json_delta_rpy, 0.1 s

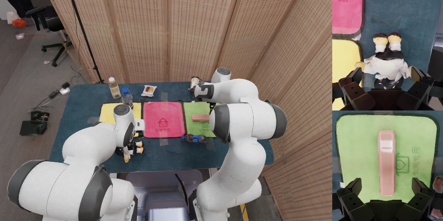R 537 -301 132, 0 0 -100, -100 -2 0, 85. L 313 186 128, 1 1 -100, -99 -10 -1, 85. Camera -133 17 1120, 55 -3 -83, -2 -100 2

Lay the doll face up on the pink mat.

{"right": {"position": {"x": 0.1, "y": -0.4, "z": -0.4}}, "left": {"position": {"x": 0.1, "y": -0.6, "z": -3.4}}}
